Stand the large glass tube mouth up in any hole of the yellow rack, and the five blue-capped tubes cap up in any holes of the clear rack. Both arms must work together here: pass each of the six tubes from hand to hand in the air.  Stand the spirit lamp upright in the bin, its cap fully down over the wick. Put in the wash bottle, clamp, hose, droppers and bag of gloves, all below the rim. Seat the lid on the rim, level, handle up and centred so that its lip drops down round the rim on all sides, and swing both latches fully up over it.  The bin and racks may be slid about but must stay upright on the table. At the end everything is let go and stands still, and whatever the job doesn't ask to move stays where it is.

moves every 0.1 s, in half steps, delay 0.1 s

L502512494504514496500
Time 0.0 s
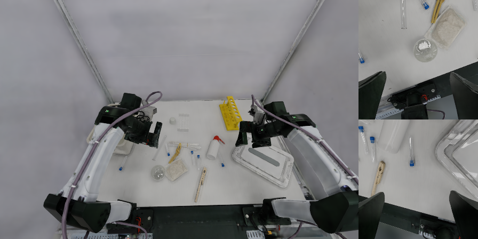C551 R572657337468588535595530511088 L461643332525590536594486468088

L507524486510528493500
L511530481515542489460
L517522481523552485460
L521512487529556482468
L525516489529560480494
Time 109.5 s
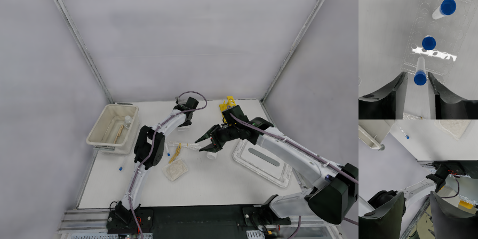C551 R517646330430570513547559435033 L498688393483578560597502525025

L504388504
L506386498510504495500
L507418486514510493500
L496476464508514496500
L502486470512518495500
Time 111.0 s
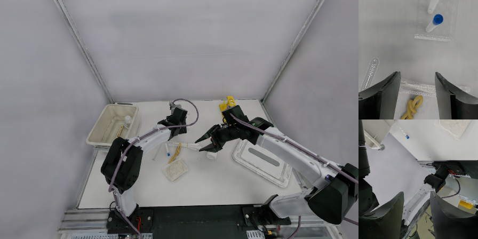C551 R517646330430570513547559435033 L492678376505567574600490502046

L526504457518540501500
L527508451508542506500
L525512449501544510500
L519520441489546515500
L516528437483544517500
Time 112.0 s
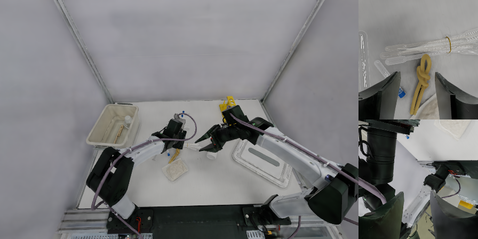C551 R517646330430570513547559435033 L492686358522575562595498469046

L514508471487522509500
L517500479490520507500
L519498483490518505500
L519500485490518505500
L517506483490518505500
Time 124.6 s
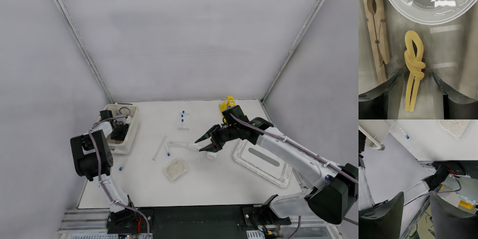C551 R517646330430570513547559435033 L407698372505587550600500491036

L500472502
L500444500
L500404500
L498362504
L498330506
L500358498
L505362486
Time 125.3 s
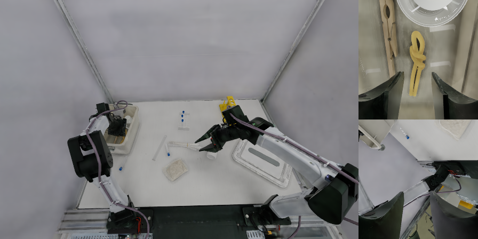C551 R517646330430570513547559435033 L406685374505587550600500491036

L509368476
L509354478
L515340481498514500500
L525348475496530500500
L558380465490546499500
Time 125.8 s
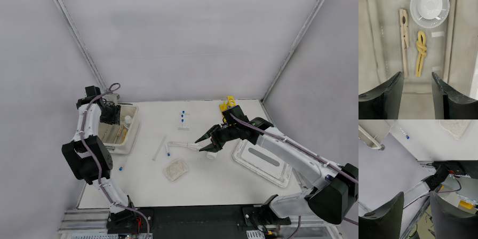C551 R517646330430570513547559435033 L406658376504584554599502489036

L587416457484556497500
L609466450480556497514
L623494453482554495514
L614506460486548495510
L602512464492544498500
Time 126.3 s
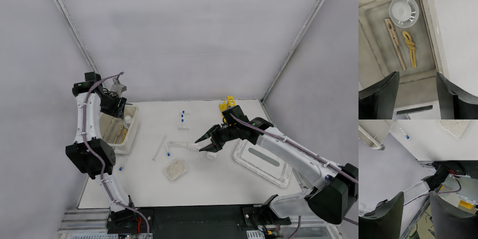C551 R517646330430570513547559435033 L416645374516585550594503465049

L596506465498542500500
L590500467504538500500
L591498479510540501500
L589500485512542501500
L583504489512540501500
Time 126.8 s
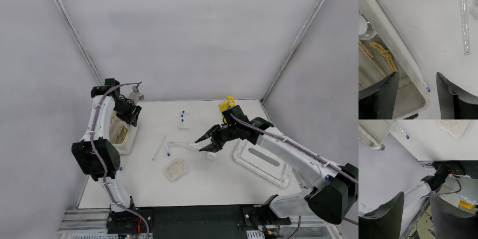C551 R517646330430570513547559435033 L435654368529589536581497442050

L585512491512540499500
L585516489512542499500
L581512490512540499500
L583510491512540499500
L585512491512540497500
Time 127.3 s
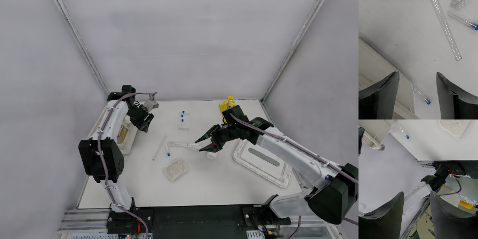C551 R517646330430570513547559435033 L450662367537589528566496425050

L581512488512540497500
L583516489510540497500
L585518489510542497500
L581518490510540497500
L583528489506542496500
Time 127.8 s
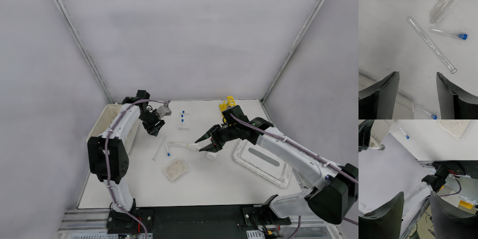C551 R517646330430570513547559435033 L464669365542588521547499412050

L583536489504542496500
L581542488502540496500
L583550485500540498500
L585548483498540498500
L581542484500540496500
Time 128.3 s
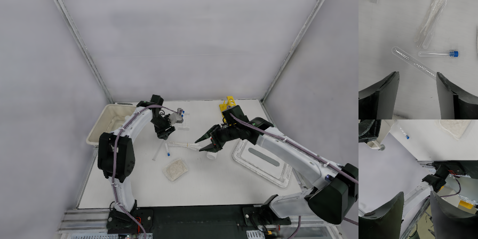C551 R517646330430570513547559435033 L479677364547588513525500403050

L585540483500540496500
L583536485500540496500
L581530486500538496500
L563514491502530496500
L556500497504526494500
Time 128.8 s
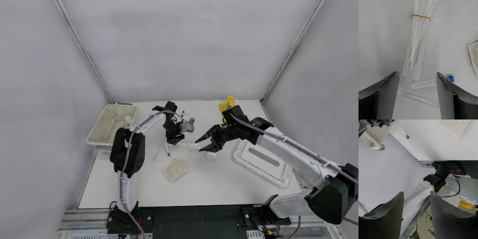C551 R517646330430570513547559435033 L492688361547588500503498400050

L550490501506522494500
L550488501504522494500
L548494495502520494500
L543496490500518496500
L535494490498516496500
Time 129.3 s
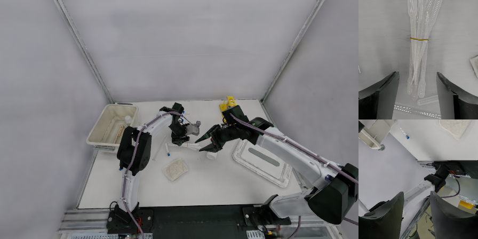C551 R517646330430570513547559435033 L499690361548588496493500400050

L534490494500514496500
L533490492500514496500
L531490488498514496500
L529490488498512496500
L525488489498510496500
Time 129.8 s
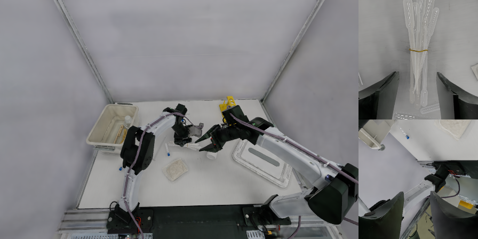C551 R517646330430570513547559435033 L503692361548588494487501401050

L519486489496508498500
L515484491498506498500
L515484491496506498500
L513484487496506498500
L513484487496506498500
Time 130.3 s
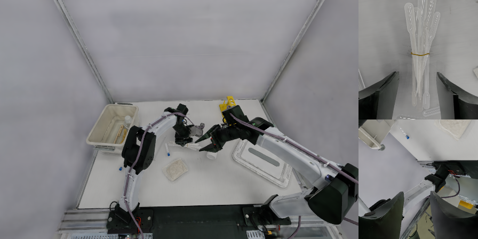C551 R517646330430570513547559435033 L504692361548587494486501401050

L511486489496506498500
L507492488
L502498492
L498502496
hold
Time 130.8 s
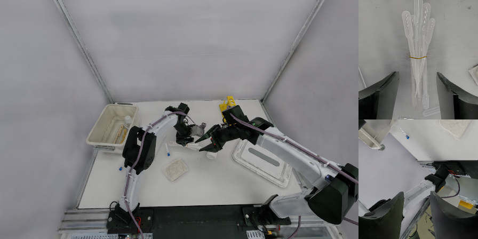C551 R517646330430570513547559435033 L506690360549587492483500401050

hold
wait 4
L496526506502496500500
L494552508502492500500
L492564506500490500500
L492564504500490500500
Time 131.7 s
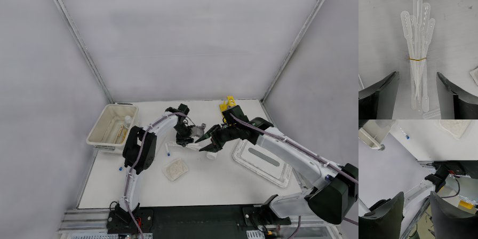C551 R517646330430570513547559435033 L506692360549587492483500401050

L494544508500490500500
L495530510502490500500
L496520508502490500500
L494520504500492500500
L492518500498492502500
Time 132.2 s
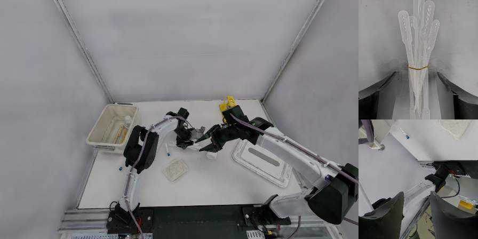C551 R517646330430570513547559435033 L506698360550586493484501401050

L490514499498492502500
L492514498496492502500
L490514497496492502500
L492512498498494502460
L494508498498496502460
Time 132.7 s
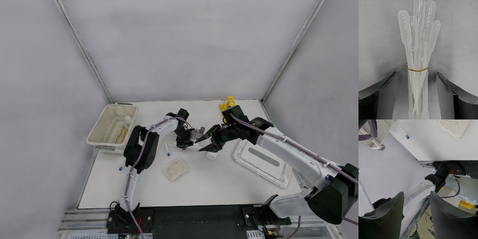C551 R517646330430570513547559435033 L506700360550586493486501401044

L494504502500498502462
L494502500500498502476
L494502500500498502476
L494502500500498502476
L494490500
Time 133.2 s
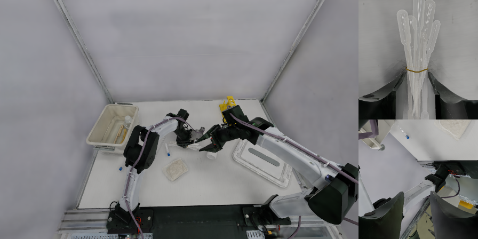C551 R517646330430570513547559435033 L506700360550586493487500401025

L494474500
L482448501502488504490
L472420504502476504490
L463402508504470504490
L451384513508466502490
L443378517512462503490
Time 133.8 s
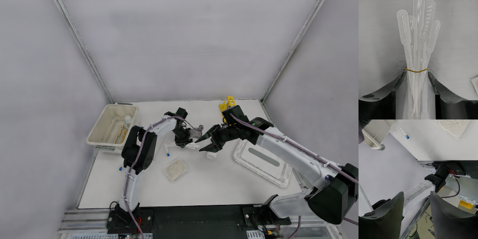C551 R517646330430570513547559435033 L503698359548587495495497400025

L441388517512464503490
R487514509506494492500 L433400514510462505490
R475528519515486487500 L427410512508462504490
R466538526519482481500 L425420510506464504490
R458546532523478477500 L421420510506464504490
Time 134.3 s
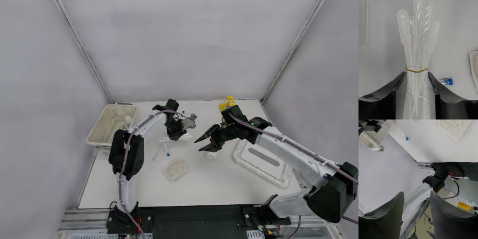C551 R515648331432572513550559437033 L491681363546588511519502402025

R458548536527478475500 L419420510508464504490
R462544536529478478500 L423420508508466504490
R462544536529476478500 L421418510510464505490
R460546538531476476500 L419416512512464505490
R460544540531476478500 L421416514512464505490
